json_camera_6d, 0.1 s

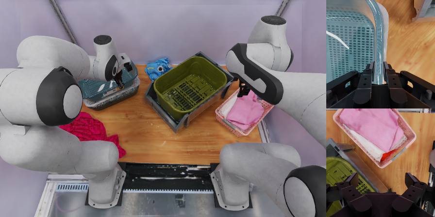R 337 -95 804, 4 51 86, 0 86 -51, 85. L -243 -133 990, -2 42 91, 55 76 -34, 16. Camera 953, -1 -50 -86
{"right": {"position": [0.337, -0.095, 0.804], "rotation": [0.999, -0.018, -0.031, 0.000, 0.860, -0.510], "gripper": 0.085}, "left": {"position": [-0.243, -0.133, 0.990], "rotation": [0.837, -0.490, 0.246, 0.548, 0.763, -0.345], "gripper": 0.016}}

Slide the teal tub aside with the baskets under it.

{"right": {"position": [0.337, -0.095, 0.804], "rotation": [0.999, -0.018, -0.031, 0.000, 0.860, -0.510], "gripper": 0.085}, "left": {"position": [-0.248, -0.158, 1.018], "rotation": [0.710, -0.610, 0.351, 0.703, 0.644, -0.303], "gripper": 0.000}}
